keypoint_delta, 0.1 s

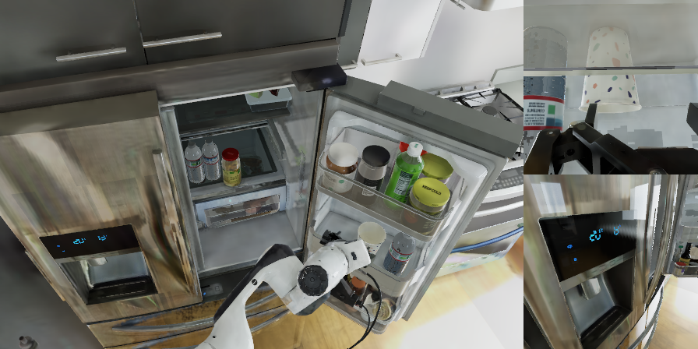R 271 1001 671, 47 56 68, -82 -1 57, 88. Camera 1235, 0 73 69, 100 0 0

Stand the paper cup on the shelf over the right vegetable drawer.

R499500497508504478520507493
